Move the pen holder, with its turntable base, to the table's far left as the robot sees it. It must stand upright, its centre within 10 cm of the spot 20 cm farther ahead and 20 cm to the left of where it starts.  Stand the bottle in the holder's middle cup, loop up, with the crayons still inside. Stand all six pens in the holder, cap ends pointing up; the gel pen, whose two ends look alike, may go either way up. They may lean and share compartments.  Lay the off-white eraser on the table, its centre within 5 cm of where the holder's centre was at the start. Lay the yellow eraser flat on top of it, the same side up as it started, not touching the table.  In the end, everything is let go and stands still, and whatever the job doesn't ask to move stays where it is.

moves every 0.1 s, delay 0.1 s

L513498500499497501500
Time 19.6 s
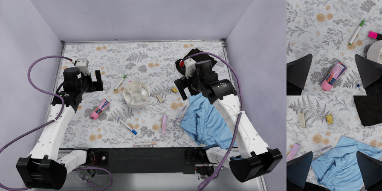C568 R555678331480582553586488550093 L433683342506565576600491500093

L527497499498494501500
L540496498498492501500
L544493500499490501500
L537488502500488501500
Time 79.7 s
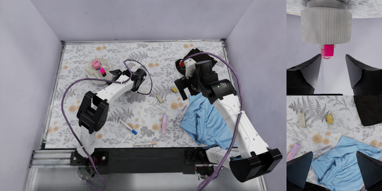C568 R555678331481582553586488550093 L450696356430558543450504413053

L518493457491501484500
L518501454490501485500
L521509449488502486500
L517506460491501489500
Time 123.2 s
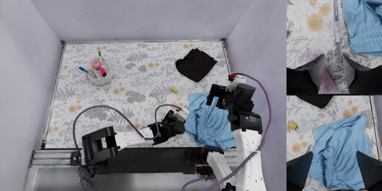C568 R590678318511568572599501484093 L542716300549563560577501436040

L508493503503497497500
L504495504503497498500
L501496505503497498500
L501497504502498499500
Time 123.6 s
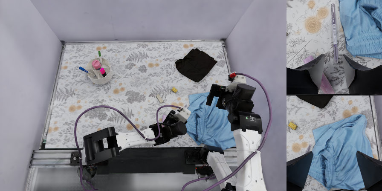C568 R590678318511568572599501484093 L544715300550561562578501437040

L501497503
hold
hold
hold
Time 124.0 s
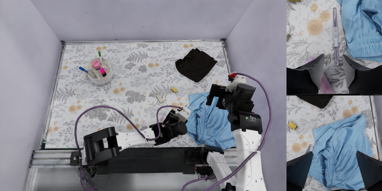C568 R590678318511569572599501484093 L544714301549559564579501438040

hold
L501503501500499500489
L503505502500498500489
L505507503500497500491
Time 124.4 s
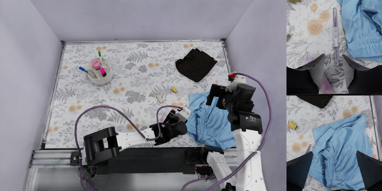C568 R590678318511569572599501484093 L544714301549559564579501438034

L505507503500497500500
L503507502
L500507500
L499506499
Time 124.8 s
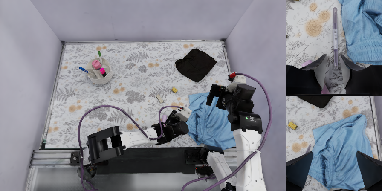C568 R590678318511569572599501484093 L545717302547560565580501440030

L499507499
L498511499
L497512498
L495515498
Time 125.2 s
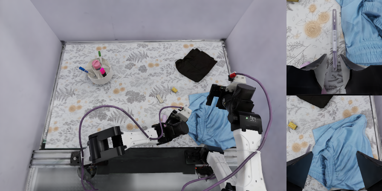C568 R590678318511569572599501484093 L547718302548558565580500441030

L494516498
L494516497
L492518497
L491519497499500503500
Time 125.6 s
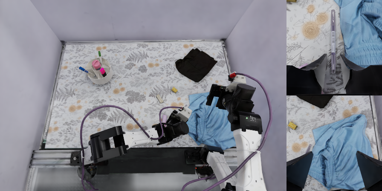C568 R590678318511569572599501484093 L548719303549557566580499441030

L490519497499500503500
L490518496499500503500
L490516496499500503500
L490515496499500503500
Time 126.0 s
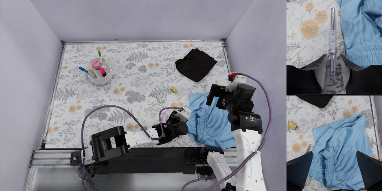C568 R590678318511569572599501484093 L548721303549557566580499441030

L490514497499500503471
L490514497499500504471
L490514496498500504481
L489514496498500504492
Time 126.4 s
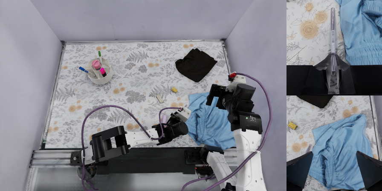C568 R590678318511569572599501484093 L548721303549557566581499441008

L490513496498500504492
L500500500500500500492
hold
hold
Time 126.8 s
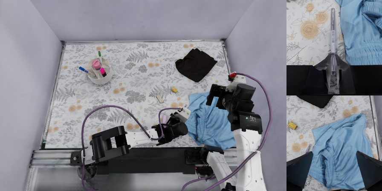C568 R590678318511569572599501484093 L548721303550556567581498441008

hold
L499490500501500502492
L498480499501500504492
L493469498504500511492
L489458497507501518492
L481448495509502522492
L474440495510502524492
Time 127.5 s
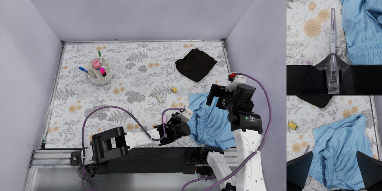C568 R590678318511569572599501484093 L546718302543560567580508441008

L462436497510502526492
L455436498510501527492
L445439500509502528492
L439442500507502529492
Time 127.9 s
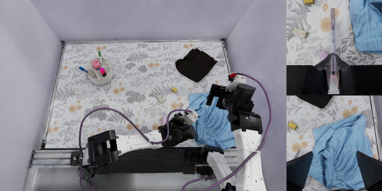C568 R590678318511569572599501484093 L539706300531564570574530440008

L438447503506503528492
L441449505505503525492
L445453506504503522492
L446455509503503520492
